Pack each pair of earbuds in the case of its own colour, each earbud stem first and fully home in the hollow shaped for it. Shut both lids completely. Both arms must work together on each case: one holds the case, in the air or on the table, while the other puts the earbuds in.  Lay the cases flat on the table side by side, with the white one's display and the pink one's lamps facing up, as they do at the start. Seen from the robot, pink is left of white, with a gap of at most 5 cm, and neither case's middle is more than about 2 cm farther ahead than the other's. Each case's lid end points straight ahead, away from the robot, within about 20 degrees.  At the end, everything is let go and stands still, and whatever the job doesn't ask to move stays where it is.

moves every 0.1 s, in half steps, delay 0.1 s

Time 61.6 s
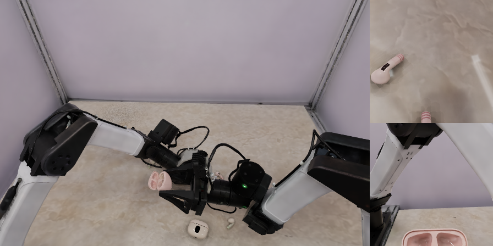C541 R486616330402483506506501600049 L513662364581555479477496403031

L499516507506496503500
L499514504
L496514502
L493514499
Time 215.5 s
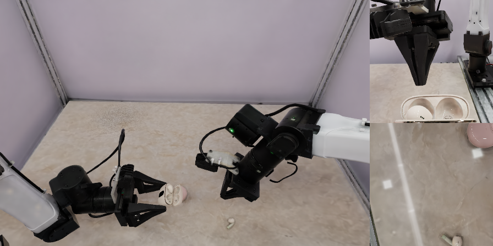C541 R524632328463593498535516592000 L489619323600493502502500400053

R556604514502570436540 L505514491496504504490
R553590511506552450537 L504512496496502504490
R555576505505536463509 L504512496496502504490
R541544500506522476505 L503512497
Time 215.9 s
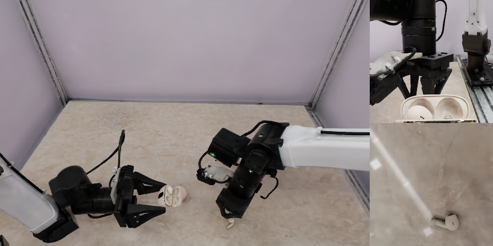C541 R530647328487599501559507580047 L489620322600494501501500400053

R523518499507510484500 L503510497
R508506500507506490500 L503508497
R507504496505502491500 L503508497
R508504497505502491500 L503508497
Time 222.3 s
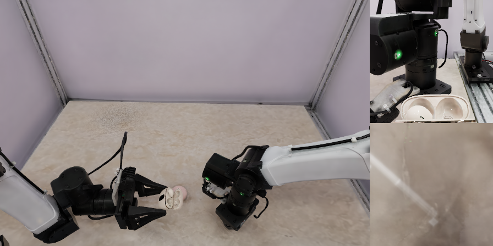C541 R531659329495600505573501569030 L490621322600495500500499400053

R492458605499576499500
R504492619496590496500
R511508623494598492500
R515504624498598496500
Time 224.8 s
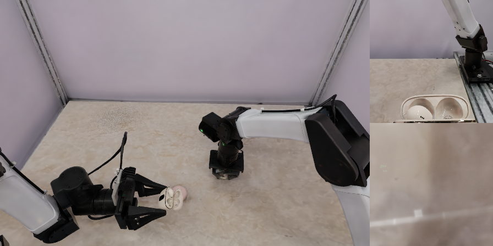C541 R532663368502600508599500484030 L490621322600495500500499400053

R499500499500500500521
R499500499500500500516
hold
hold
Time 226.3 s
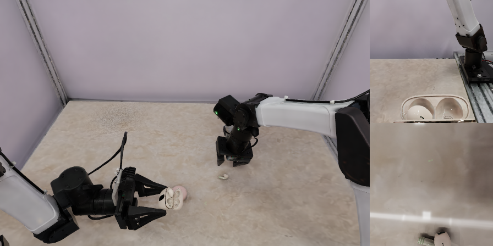C541 R535653373483598512599517503045 L490621322600495500500499400053

R487454529554406559492
R483442530566406562495
R488438527577408559500
R492438523582410556500
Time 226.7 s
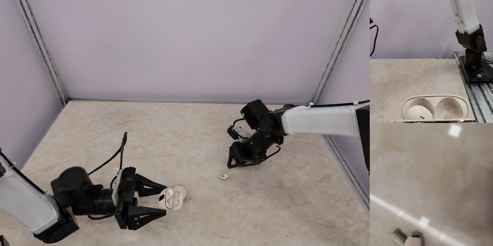C541 R541655373455588515583534544036 L490621322600495500500499400053

R499438513591414550500
R502436507596418547500
R506430500605422544500
R507422498612424539500
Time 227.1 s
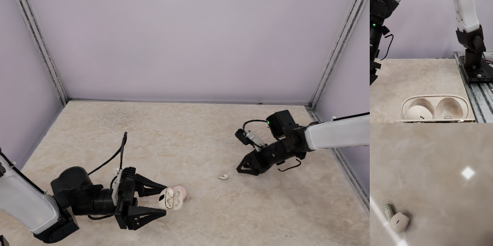C541 R546656371438576521561530573036 L490621322600495500500499400053

R501436484604430535500
R495452470596434530500
R474474470566448523500
R457488479540462519500
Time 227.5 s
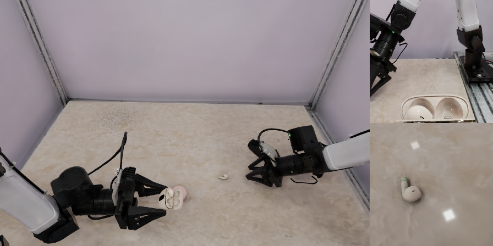C541 R551656365423558527535504594036 L490621322600495500500499400053

R455480496526474516500
R462482497517480514500
R469476492515482514500
R473474494512482514500
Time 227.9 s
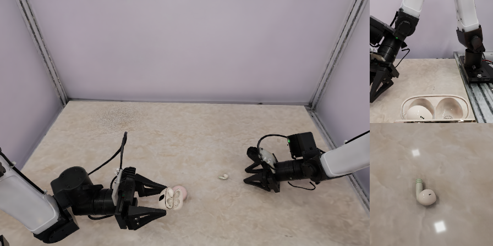C541 R548657365421555527530498595036 L490621322600495500500499400053

R476476491510484512500
R476478491509484511500
R477478492509486511500
R479478494507486513500
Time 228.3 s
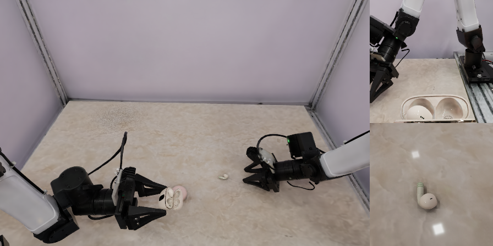C541 R548657365420554526529497596036 L490621322600495500500499400053

R480478492507486513500
R480478492507486513500
R481480493507488510500
R486486495504490507500
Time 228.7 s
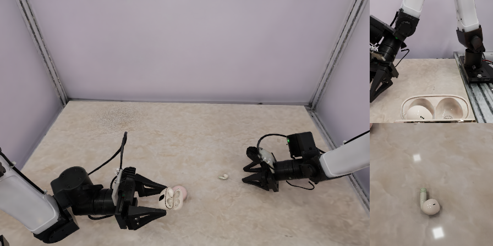C541 R546655364418552525526495596036 L490621322600495500500499400053

R491490497503494506500
R497494500
R500498503
R502500504
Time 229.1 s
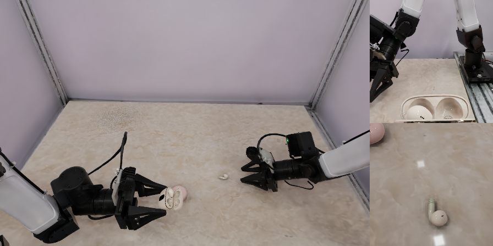C541 R545654363416549523523495597036 L490621322600495500500499400053

R503502503
R503500503
R503500503
R503500503
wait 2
R488498519504502498500
R476498538507502498500
R457508545507500498500
R445516550
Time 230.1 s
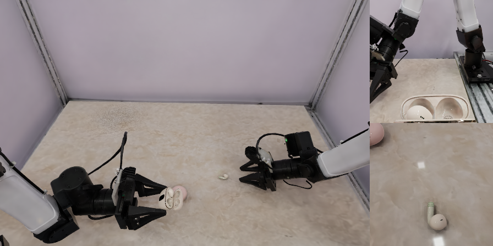C541 R542654366415548522522493597036 L490621322600495500500499400053

R449524534503502497500
R457526523500504497500
R474522514499506499500
R482520510499506499500
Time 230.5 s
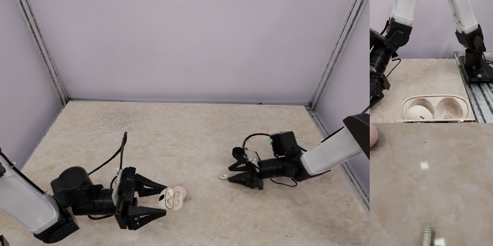C541 R535659367415549519519495598036 L490621322600495500500499400053

R490514513501506499500
R493514513501506499500
R495508514501506499500
R496506513501506499500
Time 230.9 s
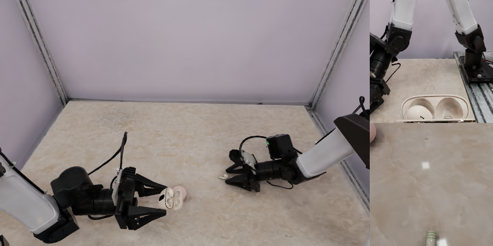C541 R534661367415549519519495598036 L490621322600495500500499400053

R498502511503506497500
R498500511503504497500
R498502511
R497502509
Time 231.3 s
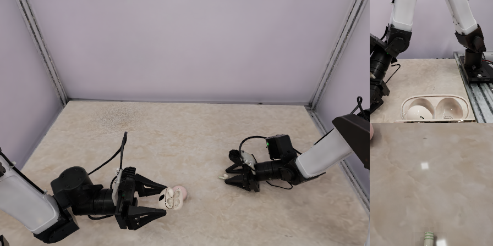C541 R534662367415549520520495598036 L490621322600495500500499400053

R497502509
R497500509
R499498507
R500498506
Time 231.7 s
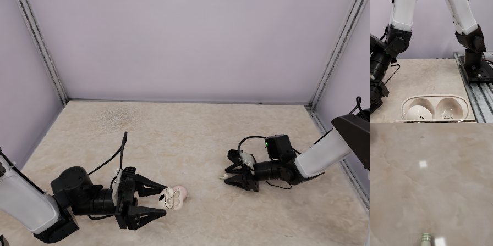C541 R533662368416550521521494598036 L490621322600495500500499400053

hold
hold
hold
R501500499500500500495
R501500499500500500495
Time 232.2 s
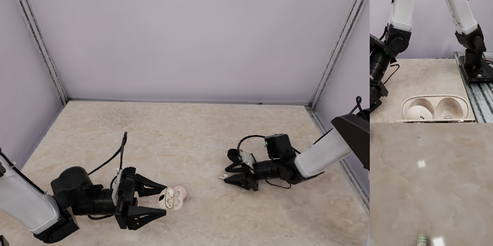C541 R533662369416550521521494598034 L490621322600495500500499400053

R501500499500500500492
R501500499500500500492
R501500499500500500492
R501500499500500500492
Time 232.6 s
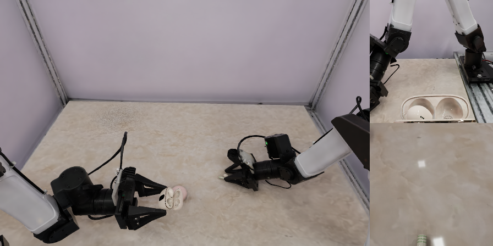C541 R533662369416550521521494598023 L490621322600495500500499400053

R501500499500500500492
R501500499500500500492
R501500499500500500494
R501500499500500500495
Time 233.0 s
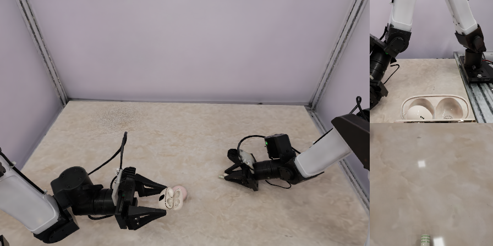C541 R533662369416550521521494598017 L490621322600495500500499400053

R501500499500500500495
R499500499500500500506
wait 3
R501482499
R501464496501498499500
R493434490500496494500
R484406488500496489500
R461394471498492476500
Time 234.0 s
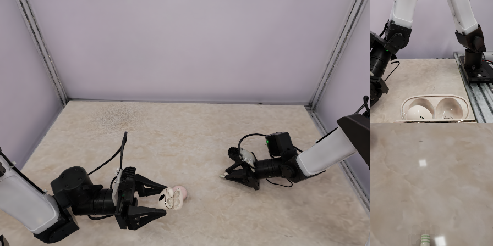C541 R533656368417551521521495598017 L490621322600495500500499400053

R443398455496488463500
R445412421491484448500 L496500510500496500490
R461424395488484437500 L492500520500494500490
R489428377489482427500 L519490526504494493490
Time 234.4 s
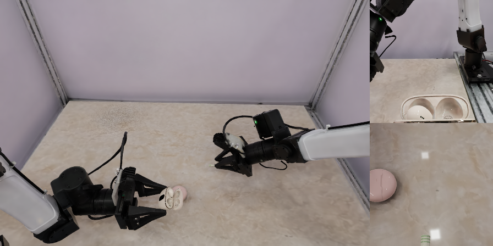C541 R522639362421560516512489599017 L490621322600495500500499400053

R507424370493482422500 L543482533508494488490
R523420368502478416500 L580508532504498493490
R536418366509474412500 L597538531499500499490
R540428376516472416500 L587550527
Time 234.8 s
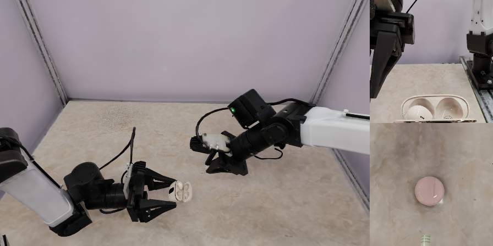C541 R514623345441580509496486599017 L497621326600493500500500400053

R542438388522470419500 L569548526496496504490
R544492427512482435500 L534520516
R541536462504492446500 L517496505500496497490
R545552487499500460500 L508496497
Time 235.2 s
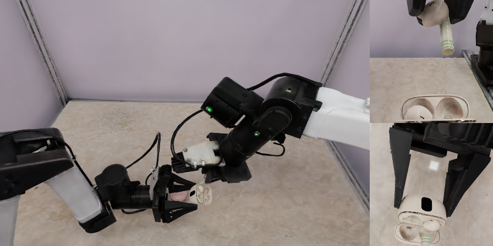C541 R512612327464593510475480595017 L508628329600495500500498400053

R535536500501502473500 L505498494500500500490
R524518495499500483500 L504498496
R518514492498498487500
R517512494498498490500
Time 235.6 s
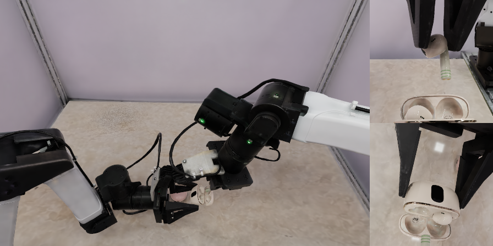C541 R515615328472595511475481595017 L508628329600495499499499400053

R515512492498498490500
R514512494498498490500
R514512494498498490500
R514512494498498490500
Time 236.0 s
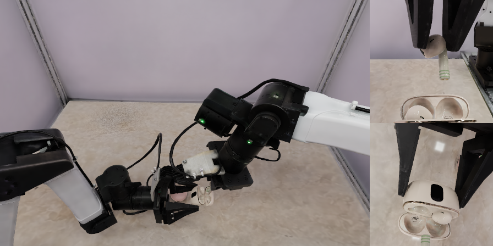C541 R515615328472595511475481595017 L508628328600495499499499400053

R514512494498498490500 L502500504
R514510494498498490500 L502498504
R510510495498498493500
R506508497
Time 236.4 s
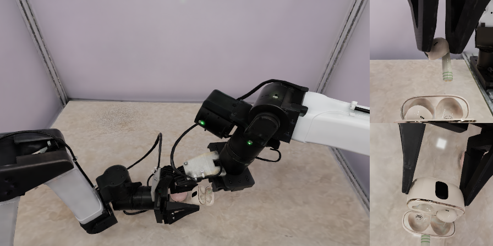C541 R516616327474596510474483595017 L508628329600495499499499400053

R503504500
hold
hold
hold
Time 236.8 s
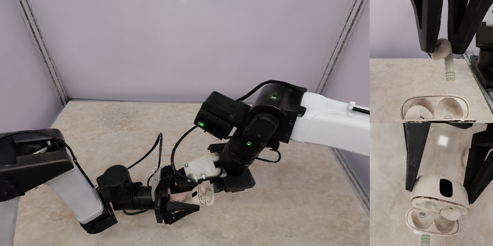C541 R517616327476596510473483595017 L508629329600495500500498400053

R494508500500504500500
R489516500
R483520501501506501500
R476522502502508504500
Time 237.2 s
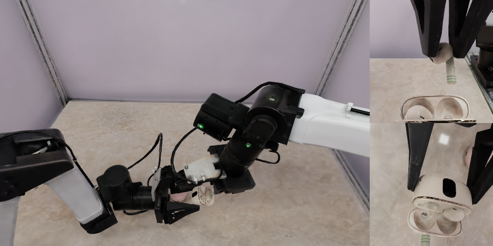C541 R517618326478597509472484595017 L508629329600495500500498400053

R475516506502510507500
R473510508502508507500
R479504508502508507500
R483500506502506507500
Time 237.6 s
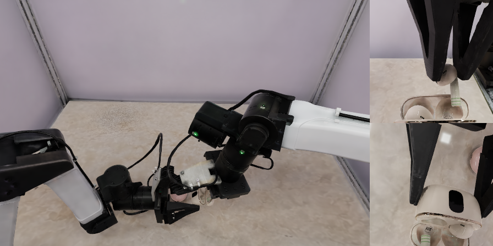C541 R515621326478597509473485595017 L508629329600495500500498400053

R486496506502506507500
R489494506502504507500
R489494506502504507500
R490494505503504506500
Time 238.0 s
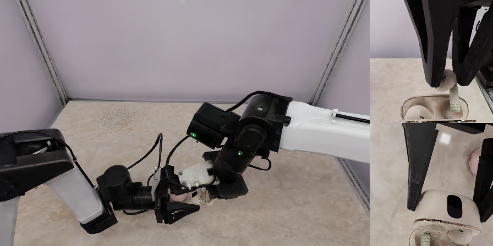C541 R515622326477597510474484595017 L508629329600495500500498400053

R490496505502504504500
R494496503
R496496502
hold
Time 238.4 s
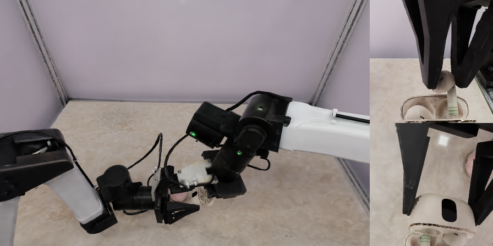C541 R514621327476596510476484596017 L508629329600495500500498400053

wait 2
R496500502
R494502500
R492504500
R489506500
R492506500
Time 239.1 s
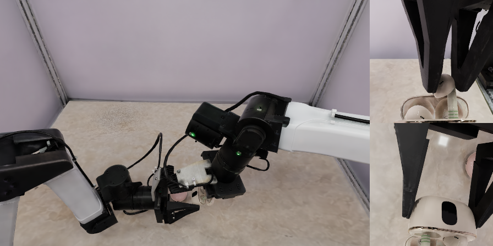C541 R513622326476596510476484596017 L508628329600495500500498400053

R493504502
R497502500
R498502496
R500504492
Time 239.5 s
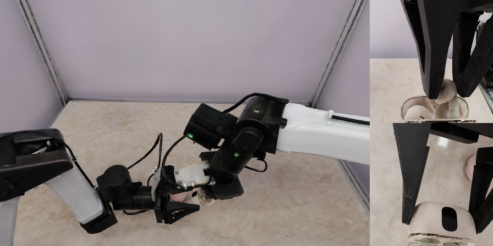C541 R512622326475596511476483596017 L508628329600495500500498400053

R501504490
R503504491
R504504496
R506502497
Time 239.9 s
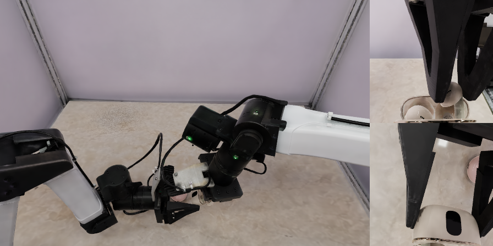C541 R512622325476596511476483596017 L508628329600495500500498400053

R506502497
R506502497
R504500498
R504496498
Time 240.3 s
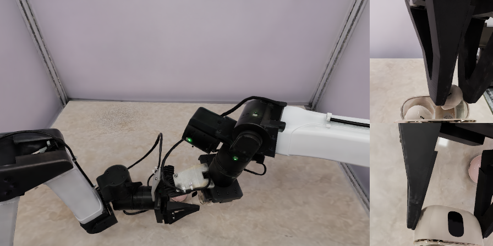C541 R512623325476596511476483596017 L508629329600495500500498400053

R504496498
R504496498
R504496498
R504496498
R504496498
R503498500
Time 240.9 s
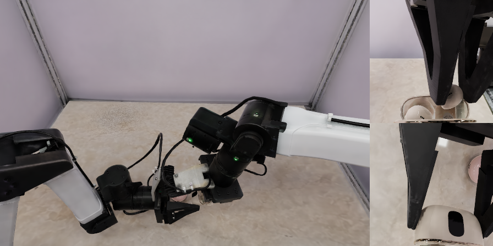C541 R512623325475596511476483596017 L508628329600495500500498400053

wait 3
R497504500
R494506500
R490510502
R486516500
R484516502
R484516502
R486516503
R486516503
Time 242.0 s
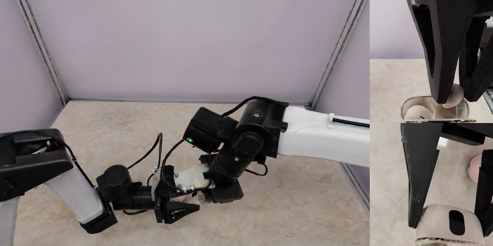C541 R512623325476596511476483596017 L508628329600495500500498400053

R486516503
R487514502
R490510502
R496504502
hold
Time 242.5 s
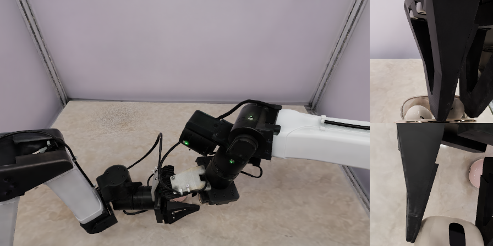C541 R510625325476596511476483596017 L508628329600495500500498400053

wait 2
R494496500500498503500
R490494499500494503500
R490494499500494503514
R490494499500494503508
R489494500500496503505
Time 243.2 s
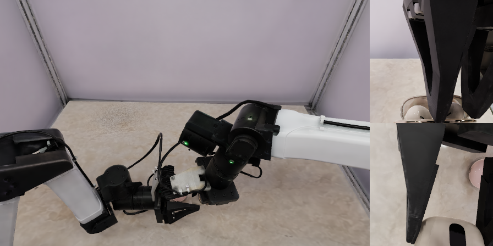C541 R510625325476596511476483596023 L508628329600495500500498400053

R489492500502494504500
R490492499500494503500
R490492499500494503500
R492492500
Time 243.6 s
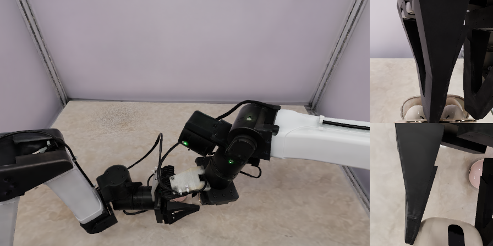C541 R510625325476596511475483595025 L508629329600495500499498400053

R510480501499498504500
R526466502496502504500
R538458500
R548452493499504501500
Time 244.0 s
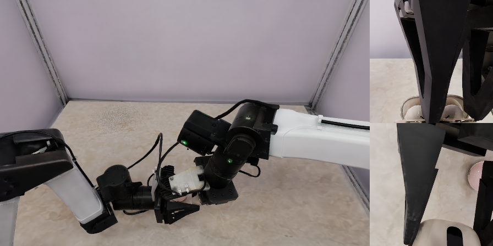C541 R510625325476597510474484595025 L508628329600495500499498400053

R551448493
R549450489 L500504500
R541464495 L500506500
R534476502 L500506500
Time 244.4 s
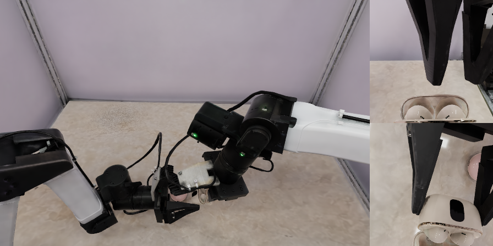C541 R514619324475596510474483595025 L508628329600494500499499400053

R530484506 L500506500
R526484508500506500500 L500506500
R523484505 L500506500
R520484502 L500504500
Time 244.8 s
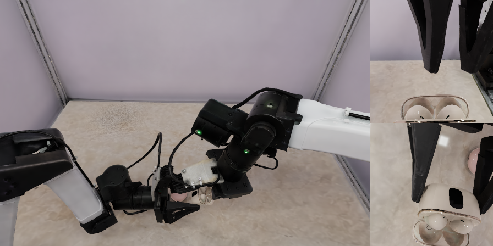C541 R516619325476596510474483595025 L508628329600494500499499400053

R520484502 L500504500
R520484502 L500504500
R520484502 L500504500
R518486501 L500504500
R513490498 L500504500
R506498497 L500504500
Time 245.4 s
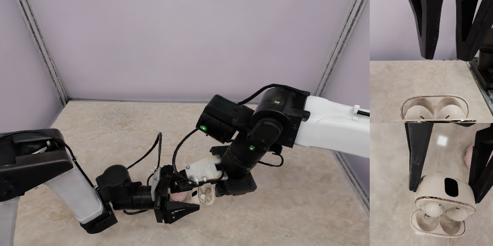C541 R518616326474596512476482595025 L508628329600494500499499400053

R503506497 L500504500
R500510500
R500508500
R500508500
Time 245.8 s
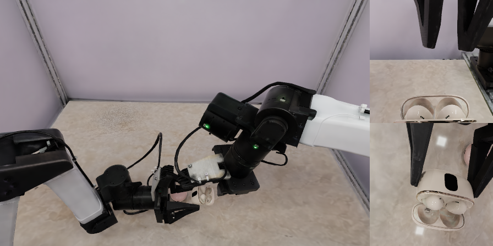C541 R518616325474596511476482595025 L508628329600495500499498400053

R500508500
R500508500
R500508500
R500508500
R500508500
R499506501
R497506500
R497504500
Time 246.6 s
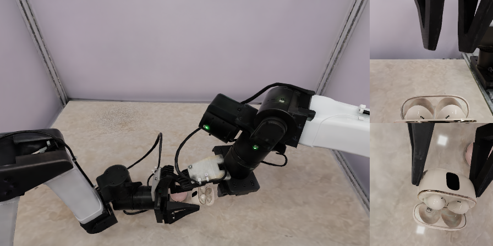C541 R519617325475596511476483596025 L508628329600495500499498400053

hold
hold
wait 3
R496510504496504507495
R493522507490510513495
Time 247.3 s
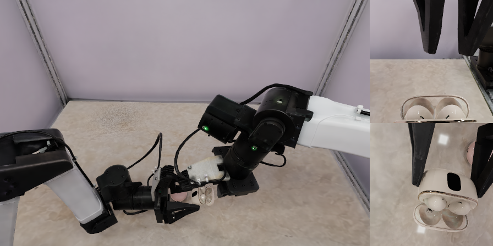C541 R518617325476596511476483596023 L508628329600495500499498400053

R496532513480520533492
R495528517470526552492
R498514517465528575492
R489492517466528592494
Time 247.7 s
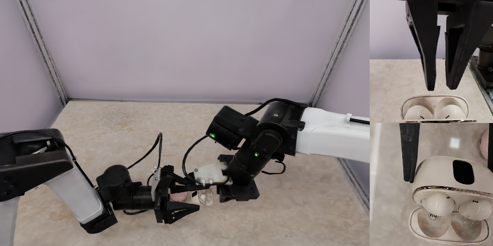C541 R522628327470595502488494599014 L508628329600495500499498400053

R483492509474518588495
R477498504481510578495
R450510494492500555495
R432520491500494535500
